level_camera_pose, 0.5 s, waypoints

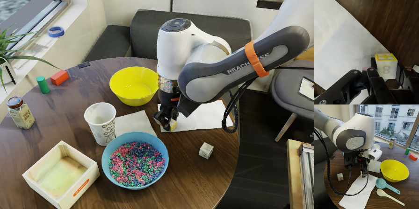R 41 632 545, 0 100 -1, -67 -1 -74, 30. Camera 651, 0 71 71, 100 0 0
R510658386500600499433499426030

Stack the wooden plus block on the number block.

R512651384500600500434499425001
